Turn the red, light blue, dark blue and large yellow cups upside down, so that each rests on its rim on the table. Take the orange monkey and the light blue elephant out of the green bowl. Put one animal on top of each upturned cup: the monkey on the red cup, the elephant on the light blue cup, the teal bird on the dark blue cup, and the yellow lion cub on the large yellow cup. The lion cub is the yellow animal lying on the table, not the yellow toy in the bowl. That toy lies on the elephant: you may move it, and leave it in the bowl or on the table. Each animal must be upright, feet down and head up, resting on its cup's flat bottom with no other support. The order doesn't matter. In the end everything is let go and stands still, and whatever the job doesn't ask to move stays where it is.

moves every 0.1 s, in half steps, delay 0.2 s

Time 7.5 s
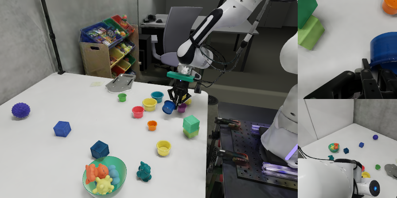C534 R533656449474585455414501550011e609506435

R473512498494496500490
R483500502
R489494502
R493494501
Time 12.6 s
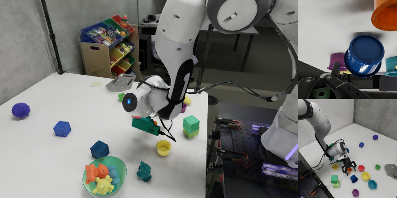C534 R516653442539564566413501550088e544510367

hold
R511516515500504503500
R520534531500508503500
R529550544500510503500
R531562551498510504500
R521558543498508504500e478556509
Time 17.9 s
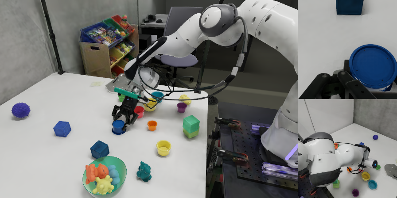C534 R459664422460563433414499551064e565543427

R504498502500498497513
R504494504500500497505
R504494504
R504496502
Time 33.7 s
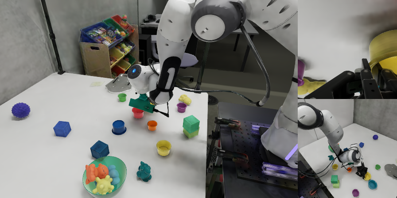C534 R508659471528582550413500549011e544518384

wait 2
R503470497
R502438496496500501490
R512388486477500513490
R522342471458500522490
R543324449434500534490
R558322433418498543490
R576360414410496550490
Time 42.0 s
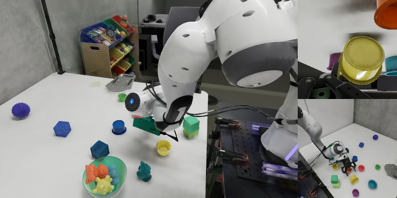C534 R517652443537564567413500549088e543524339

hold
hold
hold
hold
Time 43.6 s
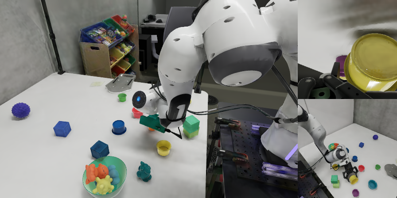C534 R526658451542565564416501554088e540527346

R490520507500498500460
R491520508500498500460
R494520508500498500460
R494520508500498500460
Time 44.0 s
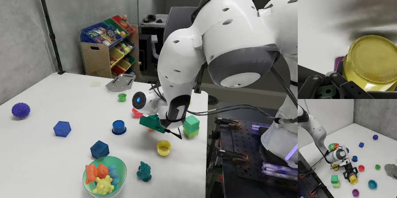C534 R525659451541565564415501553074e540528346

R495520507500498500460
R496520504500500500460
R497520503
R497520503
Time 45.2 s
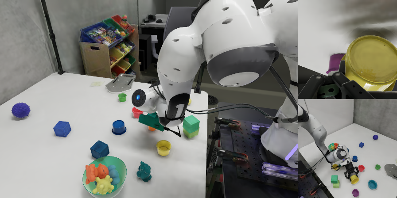C534 R523656454539566564415500552072e541524349

R513360469407502550490
R504382461401502558490
R488410457403498563490
R486434458407496561490
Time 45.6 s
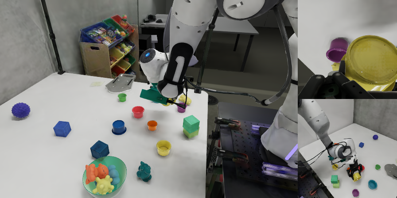C534 R524639457528588538415504553072e552499368

R490464457410494556490
R489488456412492555490
R483526461414492552490
R479556468416492550490
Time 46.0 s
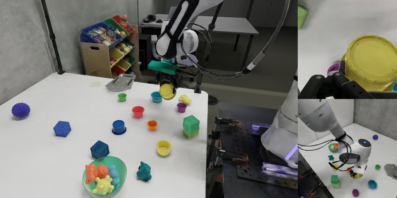C534 R523630455498600493415502553072e575483395

R474608472416492550490
R470650476416494550490
R468660480429496541490
R468654483445496532490
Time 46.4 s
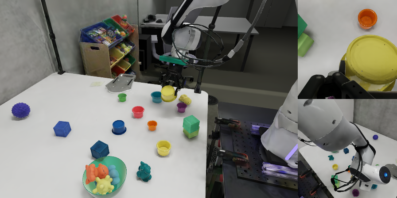C534 R523635453474585454414500550072e582492413

R465628483464496520490
R464600482478496512490
R465566483487496507490
R472540482491496502490
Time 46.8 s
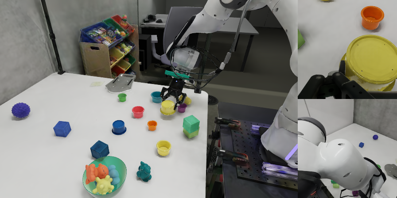C534 R523657453462566435413499550072e584516432

R480518481493496501490
R487506480492496500490
R492502477492496500490
R495502474493498498490
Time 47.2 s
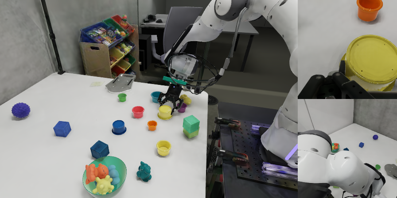C534 R520664454461564434413498550071e583525435

R497504473493498498490
R498504472493498498490
R498504474493498498517
R498504480496498498517
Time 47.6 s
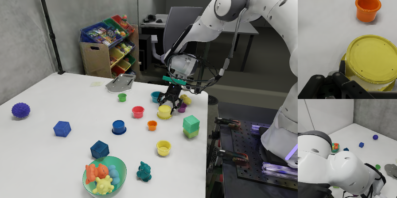C534 R520664453461563433413498549071e582526435

R499502490497498497517
R501500499500500497512
R503498503
R504498504
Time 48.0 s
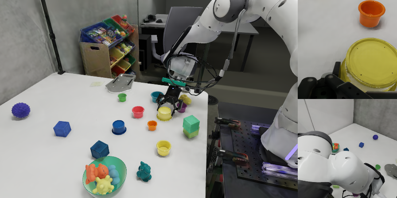C534 R519664450461561431413499549087e582527435

R504498504
R503496503
R500496503
R500496500
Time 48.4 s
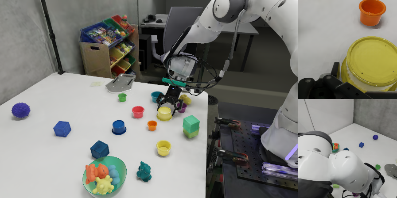C534 R520665450462562432413500549088e581527435

R499496499
R499496499
R507470513
R517446528
R527422568502512496500
R537408599506524492500
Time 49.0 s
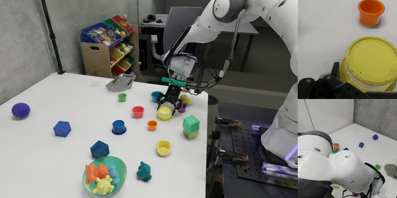C534 R520663452461562432413500549088e582525434

R537416635510546491460
R535428653512564489460
R528454648510572491460
R523476637509572492462
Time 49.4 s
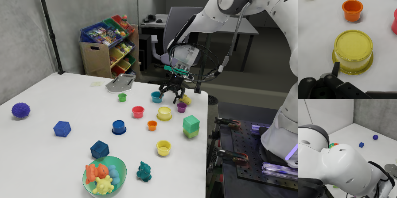C534 R522651468455566440421501561082e585519434

R504508581504552496471
R489530532502532496480
R486534502502516496488
R486532494502508496500
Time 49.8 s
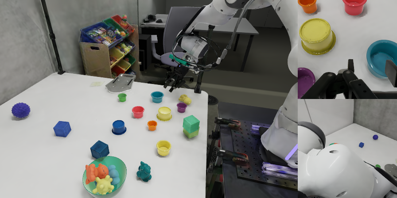C534 R525646488440569460444500583046e590515434

R492526497501506499500
R497520500
R501518501
R503518503
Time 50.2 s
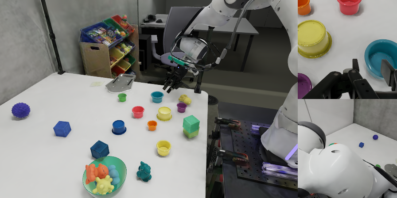C534 R523647487440570462447501585038e589515434

R501516501
R501510501
R501504501
hold
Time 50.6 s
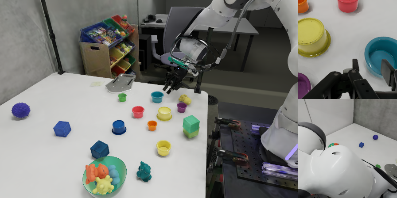C534 R523649487439571463449500586038e590516435

hold
hold
hold
hold
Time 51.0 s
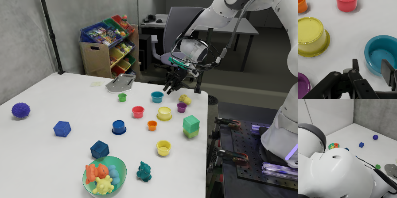C534 R523650488439570464449501586038e590516435

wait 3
R486518494
R471536486501498499500
R458552479
R453564475
R458558481
R466548490
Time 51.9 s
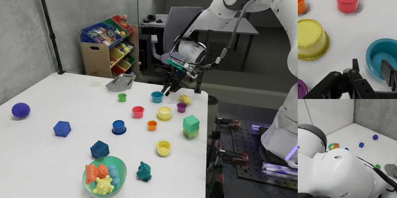C534 R520653485439570463449500586038e589518435

R479530501
R487518507
R491510511
R493508510
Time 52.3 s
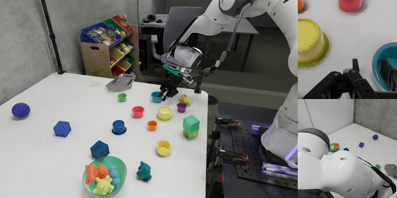C534 R516659482440571463448501586038e586522436

R494508508503500500462
R496510504503500500462
R499508501501500499464
R499506499501500499474
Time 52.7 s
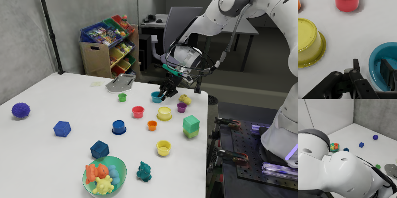C534 R515659483439571464449500586032e586522436

R500504500500498500483
R501502501500498500489
R503502500500500500489
R504502499499500499489
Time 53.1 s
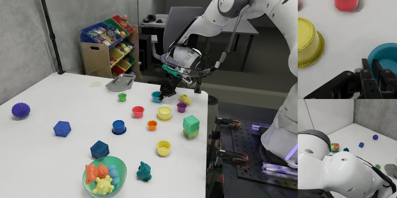C534 R514660483439571464449500586012e586523436

R504502499
R504502499
R504502499
R504502499
R503474497500500497490
R503446497
R496418493512500478490
R485390487521500461490
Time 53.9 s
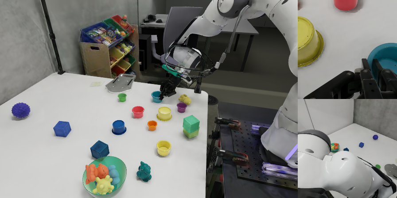C534 R514659484440571464448499586012e585522435

R474390475534500436490
R465396462543500422490
R459424453547502416490
R461450452552504414490
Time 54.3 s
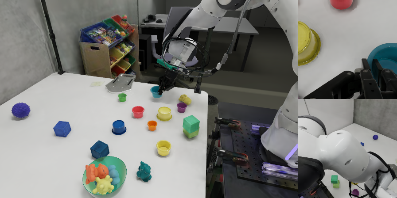C534 R511649486459588474447500585012e575512424

R469474458553504416490
R476490471554504417490
R479516484553504419490
R479540495553504419490
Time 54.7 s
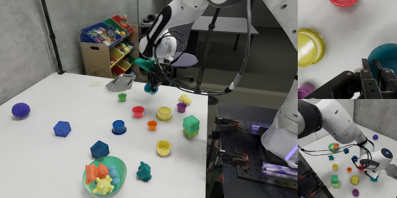C534 R503642479497600496446502584011e559507404

R481566509548504428490
R482586519544504438490
R492592527530504459490
R500588533518502475490
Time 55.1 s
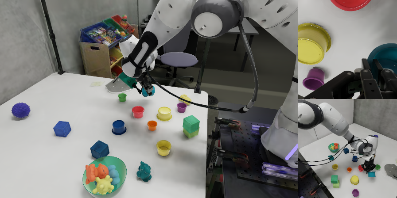C534 R499646473535592519447502585011e544519387

R506566536508504488490
R507542531503504494490
R505518526
R505504517
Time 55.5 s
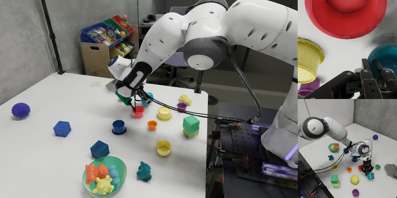C534 R498659474547584528447501585011e539537385

R504498510
R508498506
R510500505499506499527
R510502505499506499527
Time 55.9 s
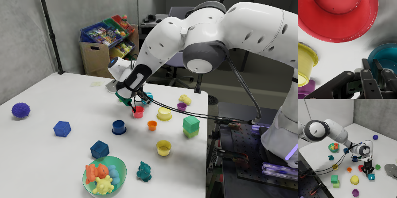C534 R498660476547584529447500585011e539540386

R507502505499504499527
R504504502497504500519
R500504497499502501510
R499504496
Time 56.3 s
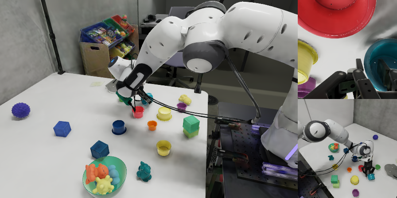C534 R499660477548583528448501586032e540540387

R497502494
R497500494
hold
hold
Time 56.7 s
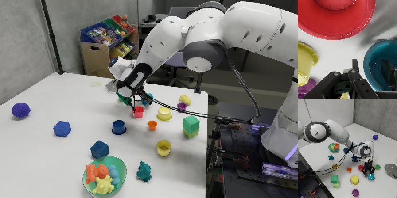C534 R499660477548583527449501586039e540540388

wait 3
R488472492498500504500
R472448485494500508500
R469430487486500524540
R472422490477500534540
R491432502464498552540
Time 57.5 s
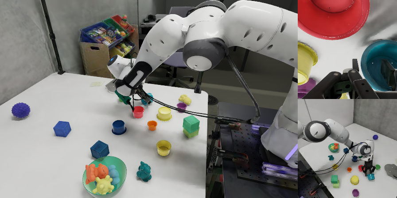C534 R496658477546584527449500586040e541538389

R509444516454498565539
R524454526449498572530
R530456529450498576522
R529464525453498576513
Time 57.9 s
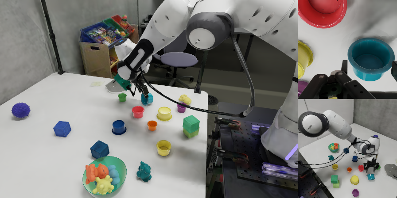C534 R492649479525596515449499586070e545525394

R525474518454498577505
R522492509456496576500
R521510508459498576500
R525528507460498575500
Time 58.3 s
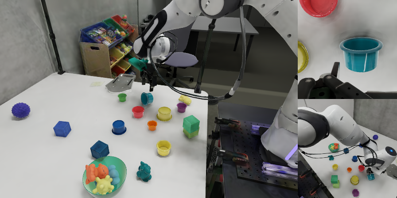C534 R496644486487599490450502586088e561513412

R525544504460498575500
R524554505459498576500
R519562512459500576500
R511562520463502569500
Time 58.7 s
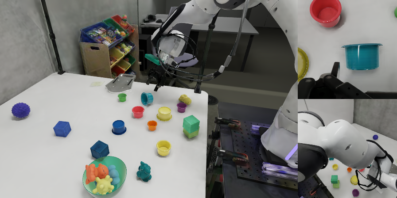C534 R501646487453583470448502586088e578516428

R503558524469502561500
R491546519481502542500
R480534513491502525500
R474522507497502514500
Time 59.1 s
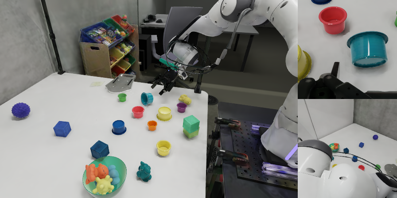C534 R507652489431558456448502585088e591530440

R474512502500502508500
R480508499500502506500
R489512500
R496516498
